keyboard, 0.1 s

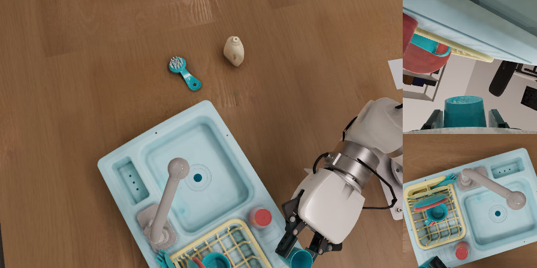R 159 660 -61, -58 0 -82, 77 34 -54, 38. Camera 832, 0 97 23, 100 0 0

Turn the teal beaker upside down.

> d1 f2 i7 j9 x38
